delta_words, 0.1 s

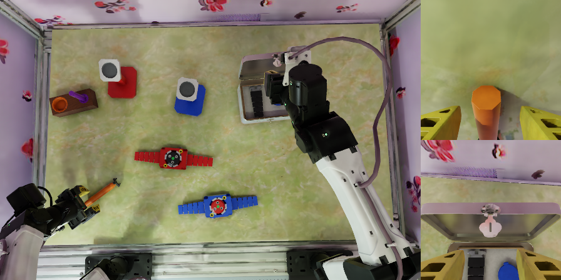R 177 646 227, -8 66 74, 99 -1 12, 40. L -374 847 -111, 24 95 18, -60 0 80, 46. Camera 862, 0 100 9, 100 0 0

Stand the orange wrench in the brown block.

R down 2 away 1 tipaway 0 close 1 L down 2 cw 1 close 1
